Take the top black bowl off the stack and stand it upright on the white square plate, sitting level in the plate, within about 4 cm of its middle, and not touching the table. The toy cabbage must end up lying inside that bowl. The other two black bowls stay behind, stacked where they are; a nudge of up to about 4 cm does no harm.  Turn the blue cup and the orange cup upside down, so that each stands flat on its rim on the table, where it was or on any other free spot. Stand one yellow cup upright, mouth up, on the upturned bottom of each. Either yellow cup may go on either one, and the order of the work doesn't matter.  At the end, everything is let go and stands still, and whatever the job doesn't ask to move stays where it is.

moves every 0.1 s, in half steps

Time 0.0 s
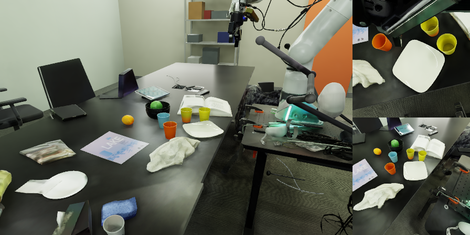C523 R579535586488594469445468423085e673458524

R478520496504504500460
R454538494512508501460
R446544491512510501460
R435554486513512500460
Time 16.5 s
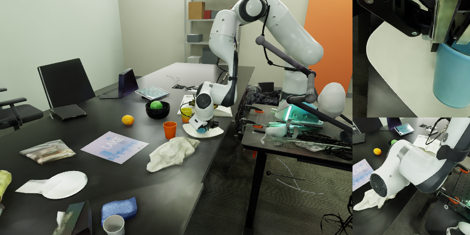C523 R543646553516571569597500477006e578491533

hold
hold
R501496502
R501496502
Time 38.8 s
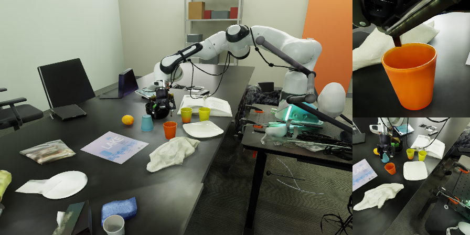C523 R480629551505575434599487493085e584528582

R504502498502500499460
R502504495502500499460
R504510489502500499460
R504514485502500499460
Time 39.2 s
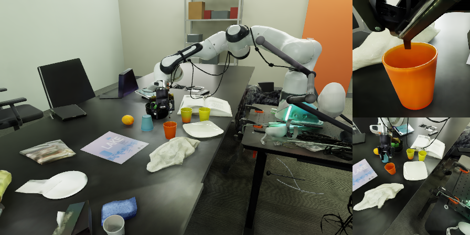C523 R481629550506575434599486493061e584528582

R503520480503500501464
R500524478501500502472
R499528476501502502481
R496528475501502502490
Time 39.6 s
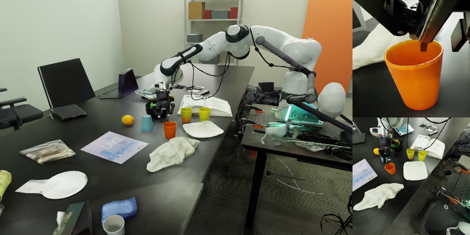C523 R482631548507575434599485494029e584528581

R493528477
R492526479
R490524480
R490524480
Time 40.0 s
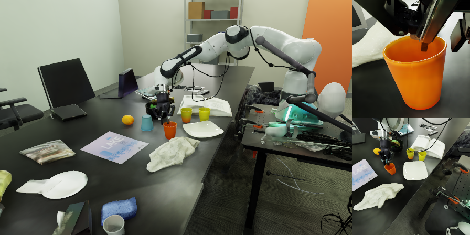C523 R482634546508575435599485494029e583529581

R490524480
R491522482
R490518485
R490514489
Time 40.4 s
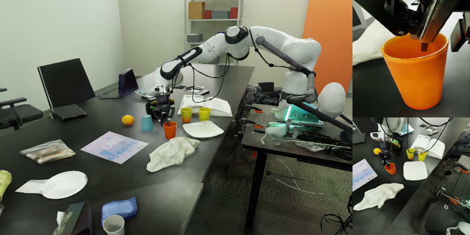C523 R482635544508575434599485494029e583530580

R488512490
R489510492
R489510492
R491510491
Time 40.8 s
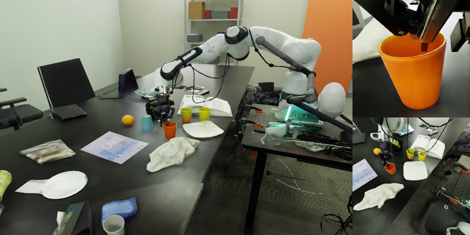C523 R482636544507575435599486494029e583530580

R495506494
R497502495
hold
R499496498
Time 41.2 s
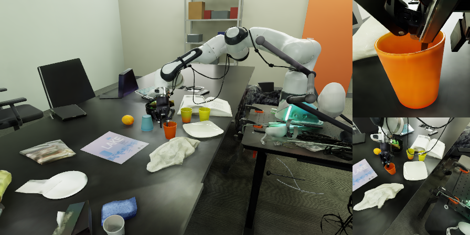C523 R481637543506575434599487493029e583531580

R500496500
R500496500
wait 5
R501498502500500500472
R501498502500500500472
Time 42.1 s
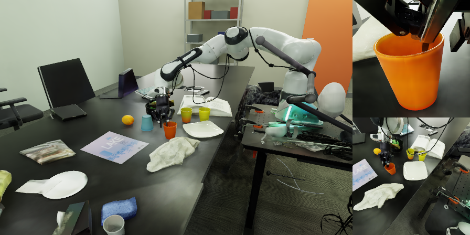C523 R481637543505575434599487493022e583531580

R503500501500500500474
R502500499500500500483
R502500499500500500492
R502500499500500500494
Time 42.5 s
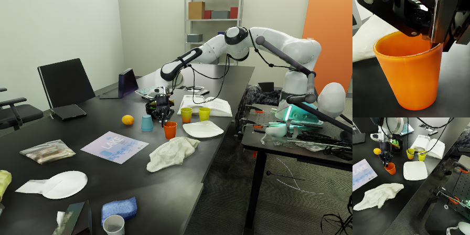C523 R481637543505575434599487492007e583531580

R502500499500500500494
R502500499500500500494
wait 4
R500472500504498500494
R500446500509498500494
R503446501525496501494
R508458503543494501494
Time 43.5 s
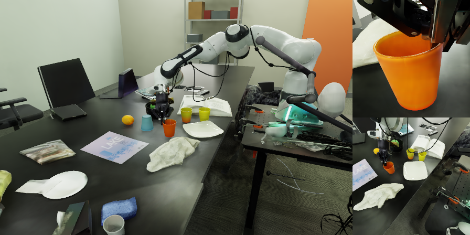C523 R480632542504577437599488492007e583526580

R514480502556490501494
R519498502563488500494
R518508504565488501494
R516510510565490501494
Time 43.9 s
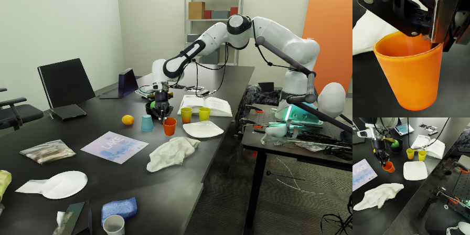C523 R480631540505590456599490493007e582516575

R514506515565490501494
R513500518565490501494
R509496518566490502494
R506492517564492503494
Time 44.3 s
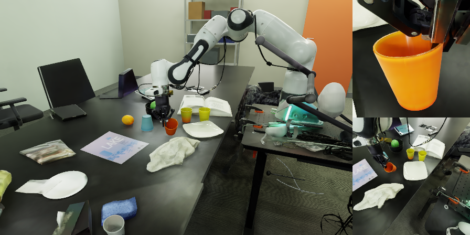C523 R483634540507599488600492495007e578507562

R503492514565492505494
R502492513564490506494
R501492511564490506494
R498494510563490504494
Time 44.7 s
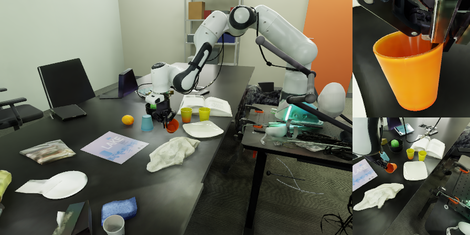C523 R484636540505598518600495498007e574502547

R498496510563492504494
R499498512563492504494
R495502512564492503494
R491510509564492503494
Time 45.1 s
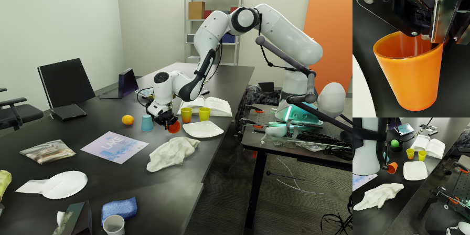C523 R486638540503589546600496500007e572503534

R486522507553492502494
R478530505540494504494
R473532509530496505494
R471526513524498503494
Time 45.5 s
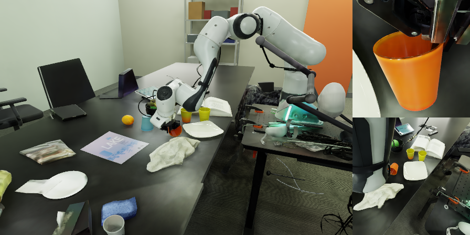C523 R488642539501580560600497503007e570508525

R471518513520498503494
R471512508515498504494
R471510505513498503494
R473510505511498504494
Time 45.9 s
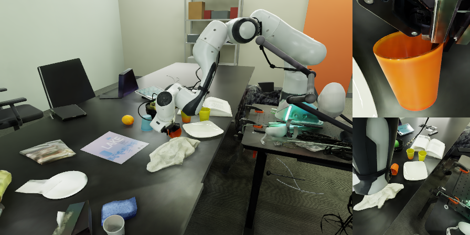C523 R487646540501578563600497503007e569512523

R475512504511498504494
R476510501511498504494
R476506501510498502494
R478506500508498503494
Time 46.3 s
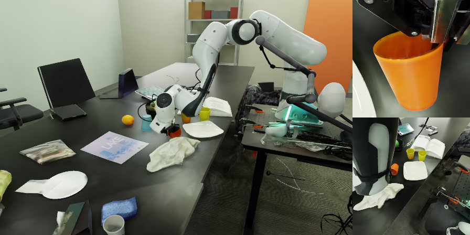C523 R487646541501577564600497502007e569513523

R478504500508498503494
R478504500508498503494
R478504500508498503494
R479504499506498504494
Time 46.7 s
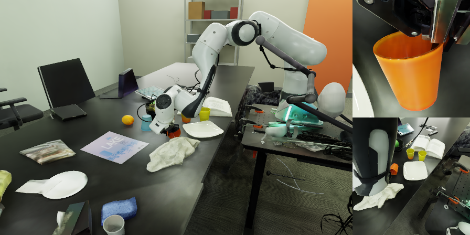C523 R486647541500576565600497503007e568514522

R484502499
R488502499
R494500501
hold
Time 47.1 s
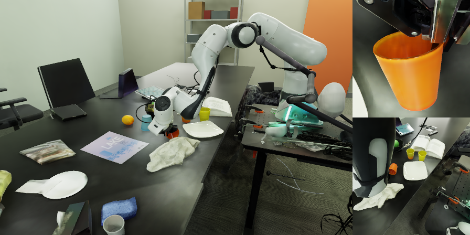C523 R484647541499575567600498503007e568516521

hold
hold
hold
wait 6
R504500498499500498540
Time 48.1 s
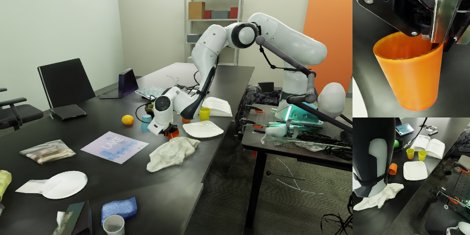C523 R484647541499575567600498503007e568516521

R504500498499500498540
R504500498499500498540
R501496497499500498540
R501472479496500500540
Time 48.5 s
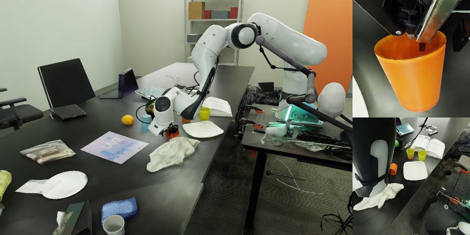C523 R484648541499575567600498503037e568516522

R500450464491498500540
R504434469476498497540
R512422480462498495535
R523428506451498491527
